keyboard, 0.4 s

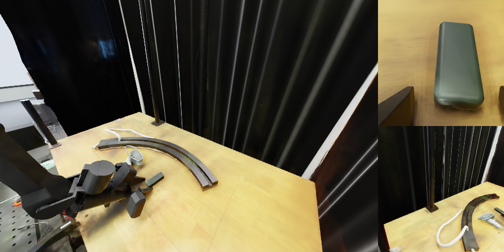R -173 416 294, 59 55 59, 71 0 -71, 55. Camera 421, -1 49 87, 100 2 0

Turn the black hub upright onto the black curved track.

> r1 s1 x4
